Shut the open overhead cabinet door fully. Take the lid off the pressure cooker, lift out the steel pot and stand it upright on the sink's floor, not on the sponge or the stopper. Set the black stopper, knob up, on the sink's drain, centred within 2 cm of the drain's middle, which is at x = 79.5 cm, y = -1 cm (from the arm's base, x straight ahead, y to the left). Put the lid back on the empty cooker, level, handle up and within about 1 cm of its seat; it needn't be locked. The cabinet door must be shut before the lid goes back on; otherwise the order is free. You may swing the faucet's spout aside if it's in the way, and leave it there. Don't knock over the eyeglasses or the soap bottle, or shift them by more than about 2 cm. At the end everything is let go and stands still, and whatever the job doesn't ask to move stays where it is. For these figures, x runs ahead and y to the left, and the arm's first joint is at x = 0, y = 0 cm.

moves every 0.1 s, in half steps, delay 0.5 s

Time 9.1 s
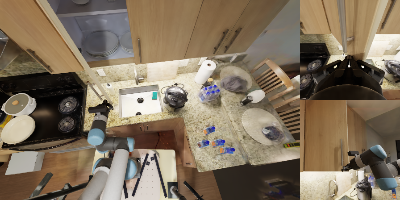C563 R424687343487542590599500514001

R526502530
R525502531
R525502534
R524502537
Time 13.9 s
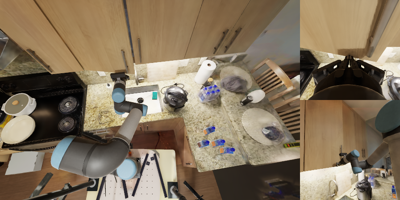C563 R444687403487542590599500514001

R496506544
R494506548
R494506548
R493506549
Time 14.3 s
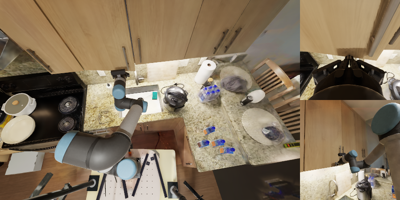C563 R444687408487542590599500514001

R495506539
R495508528
R496508517
R499504498498500501527
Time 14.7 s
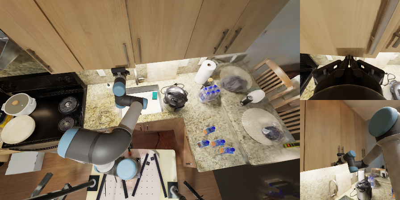C563 R444687414487542590599500514001

R501502483498500501527
R505498472498500501527
R505498466498500501527
R507496465498500501540
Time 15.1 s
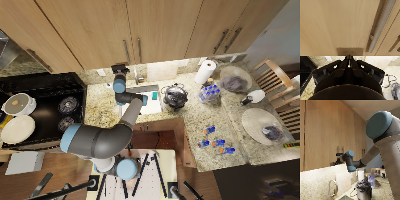C563 R443687418487542590599500514001

R508496467500500500529
R506496468500500500528
R508498469500500500528
R506498471500500500515
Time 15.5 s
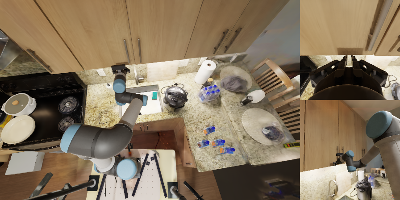C563 R443686417487542590599500514028

R506498473
R504498478
R506498479497500500529
R504498480497500500529
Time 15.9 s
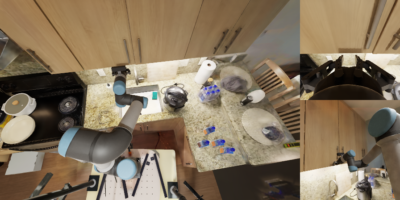C563 R444686413487542590599500514056

R505498482497500500528
R504500483498500501528
R504500483500500500515
R504502486
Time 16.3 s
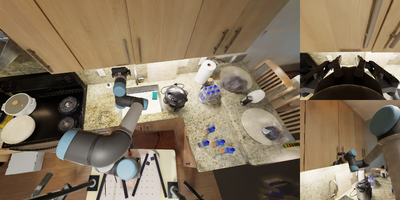C563 R445685410487542590599500514057

R504502486
R502500487
R502500487
R502500487
